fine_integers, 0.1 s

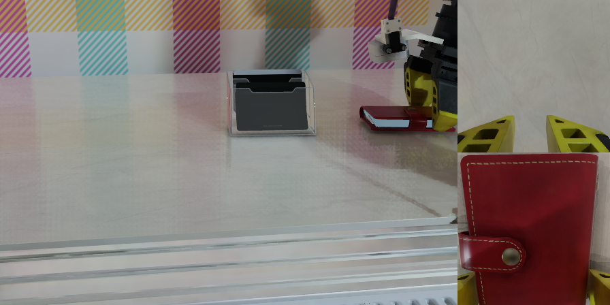R 337 -296 14, 3 24 -97, 99 -11 0, 75. L 231 264 125, 47 -15 -87, -85 20 -49, 23. Camera -373 65 197, 94 -14 -30, -14 -99 0
33701,-29616,1384,-22051,-19844,-2786,7513,23115,26378,12492,-17266,21970,-6063,2271

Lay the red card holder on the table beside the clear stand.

33699,-29616,1377,-22042,-19855,-2788,7342,23117,26377,12495,-17262,21969,-6062,2200
